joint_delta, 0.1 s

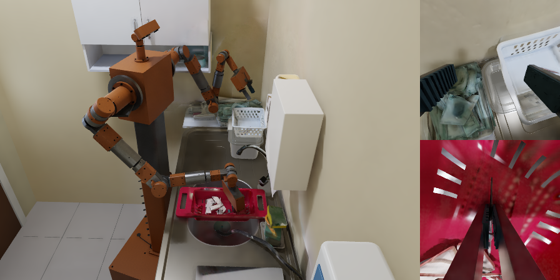R joints 137 -91 -121 -53 24 87 -18, 515 -126 100, 10 10 -99, 68 -74 0, 4. L joints -112 -76 76 -146 -22 133 -5, 412 512 428, 58 0 -81, 0 -100 0, 88. Camera 785 -1243 1306, -28 78 -56, 94 34 0

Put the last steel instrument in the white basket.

R510496503487499525507496
